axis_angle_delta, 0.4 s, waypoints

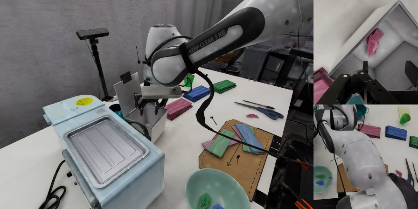R 724 201 130, 17 5 -98, 57 81 14, 61. Camera 347 580 523, 55 -63 -55, -76 -65 0

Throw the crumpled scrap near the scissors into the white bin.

position: -5.1 -6.3 5.6; rotation: -0.32 0.05 0.95 7.2
